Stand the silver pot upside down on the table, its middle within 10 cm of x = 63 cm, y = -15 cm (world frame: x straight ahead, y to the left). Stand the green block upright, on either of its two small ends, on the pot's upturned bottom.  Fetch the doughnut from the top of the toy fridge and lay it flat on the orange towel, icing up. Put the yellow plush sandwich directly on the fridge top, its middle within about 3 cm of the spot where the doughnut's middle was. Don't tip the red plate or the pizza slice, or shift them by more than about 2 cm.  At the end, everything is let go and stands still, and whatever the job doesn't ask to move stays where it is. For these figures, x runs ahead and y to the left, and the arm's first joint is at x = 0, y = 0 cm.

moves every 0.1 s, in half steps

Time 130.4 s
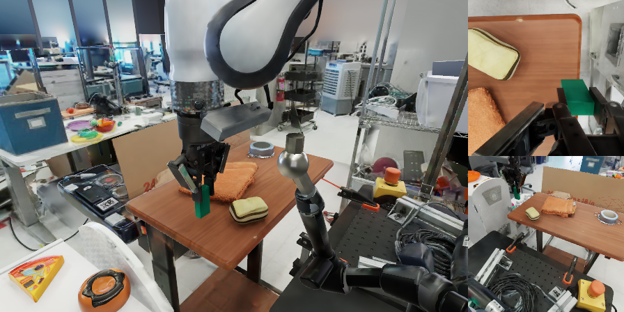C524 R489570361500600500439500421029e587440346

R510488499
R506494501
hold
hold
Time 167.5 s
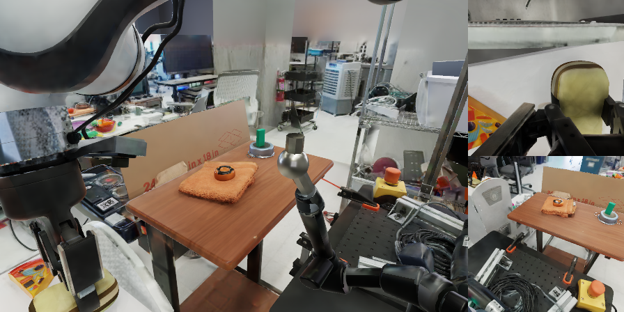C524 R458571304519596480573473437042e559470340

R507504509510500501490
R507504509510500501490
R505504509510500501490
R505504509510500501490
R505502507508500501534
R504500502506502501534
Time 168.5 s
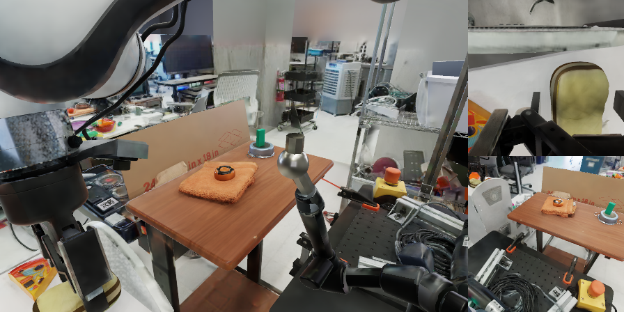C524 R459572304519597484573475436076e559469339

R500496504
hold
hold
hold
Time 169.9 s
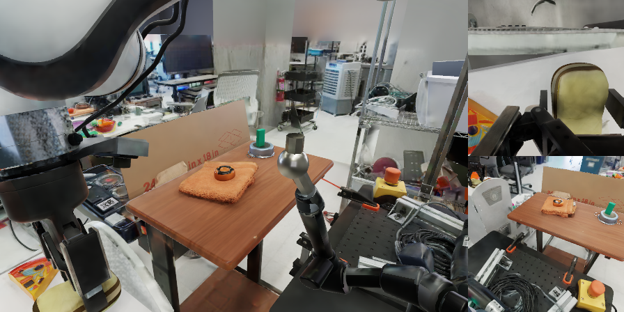C524 R459572305518597485573476436057e559469339

R500500498498500500483
R500500498498500500494
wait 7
R506500503
R511498507
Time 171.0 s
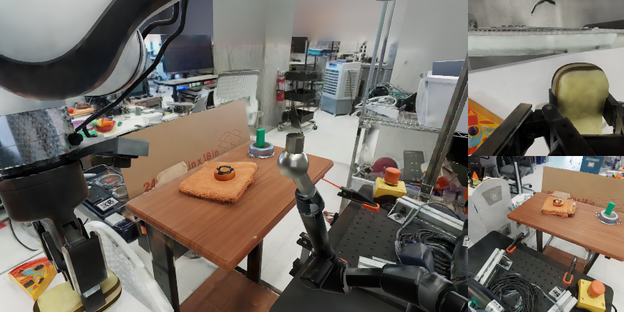C524 R459572305518597484573476436046e559469339

R513500510
R517500512
R513498508
R512496501
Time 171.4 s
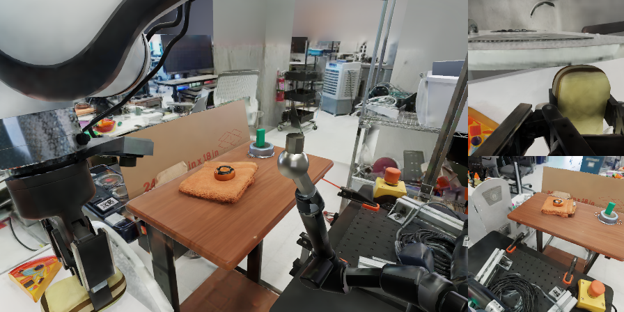C524 R460573307519597484572475436046e560468340

R508494497
R506494497
R504494496500500502530
R504496496500500502530
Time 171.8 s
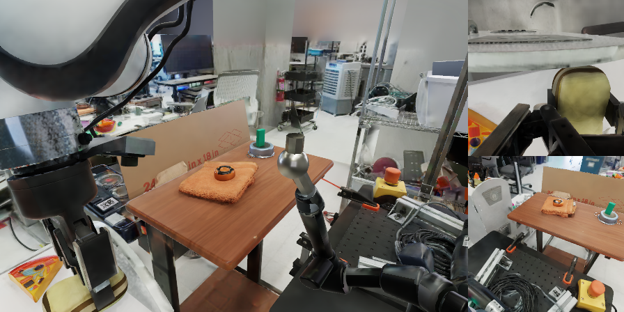C524 R461572307519597484572475436054e560468340

R504496496500500502527
R504496498500500500517
R502496500500500500507
hold
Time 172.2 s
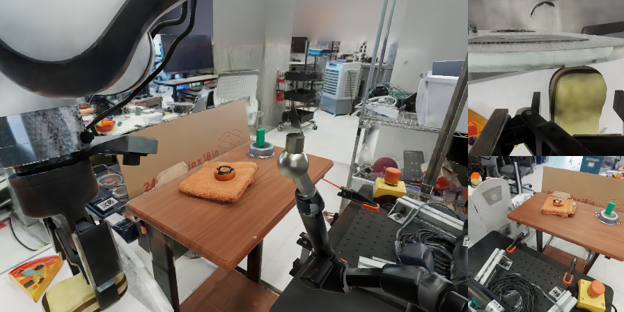C524 R461572307519597484573476436076e561466340

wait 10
R498480500
R498460500
R498420502
R497388506
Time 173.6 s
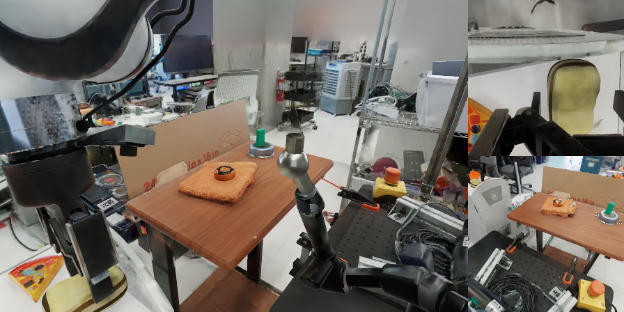C524 R460567306517597483573476436076e561465340

R492376515
R487380523
R485410522
R487438521
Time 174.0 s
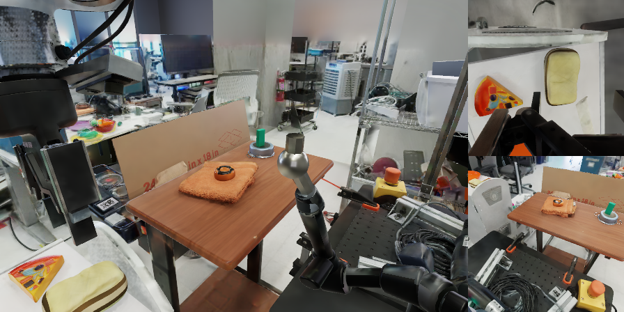C524 R458550309517597484573477436076e564461340

R492470513
R497488508
R500498504
hold
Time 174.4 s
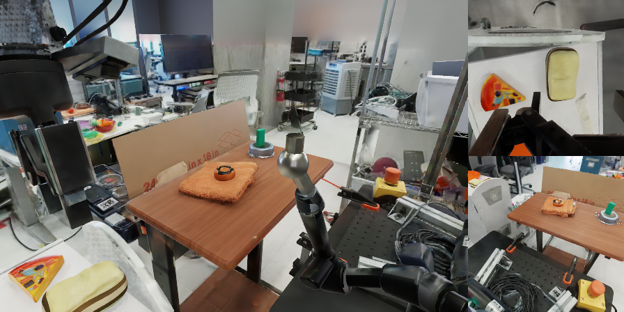C524 R458547310517597484573477436076e564461340

hold
R496502502
R496502500
R496502498
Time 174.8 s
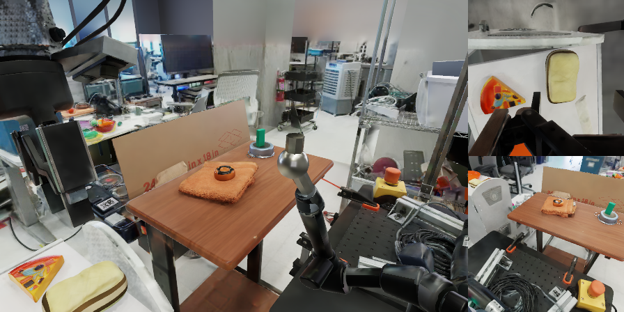C524 R458547311519597484573475436076e563463340

R496500498
hold
hold
hold
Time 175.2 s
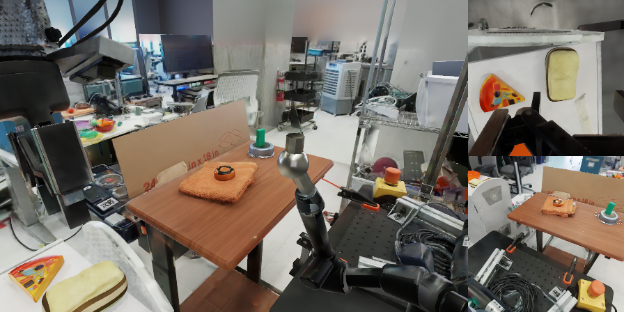C524 R457547310519597484573475436076e562464340

hold
R502500504
R502502502
R502500502
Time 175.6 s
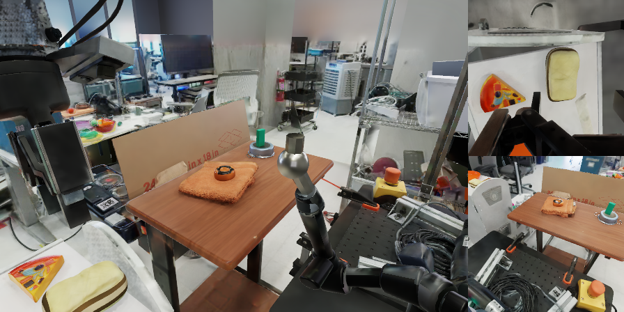C524 R457547310519597484573475436076e562464340

hold
hold
hold
hold
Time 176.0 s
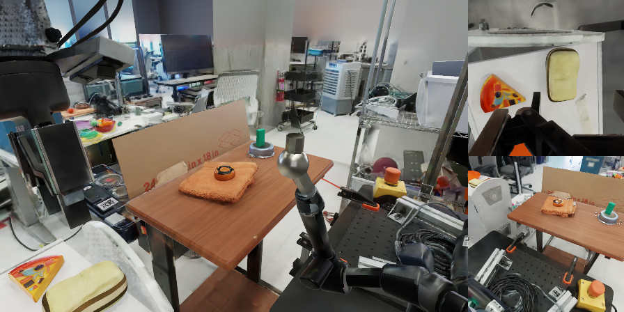C524 R457547310519597484573475436076e562464340

hold
hold
hold
hold
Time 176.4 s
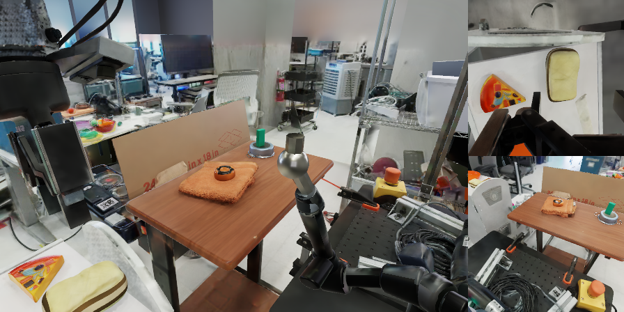C524 R457547310519597484573475436076e562464340

done
